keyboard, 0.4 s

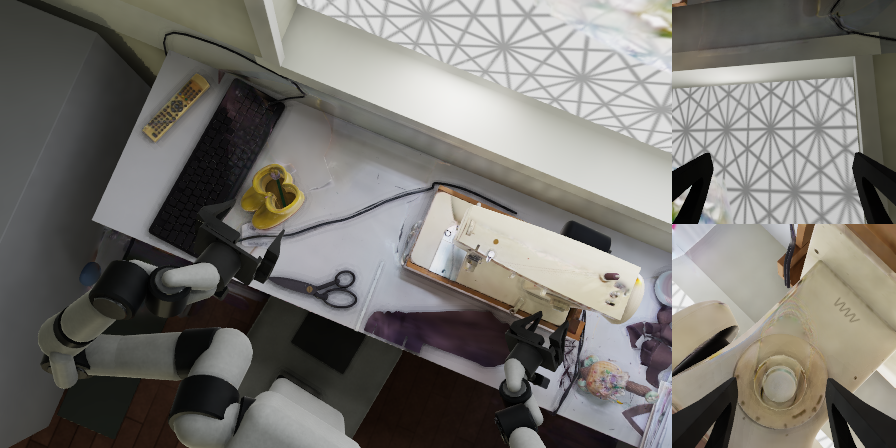R 452 1176 -96, 66 36 66, -66 70 28, 55. L -123 900 86, 42 62 66, -85 0 53, 89. Camera 1349, 1 100 9, 100 -1 0

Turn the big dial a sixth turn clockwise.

R> d1 s1 z2 L> x1
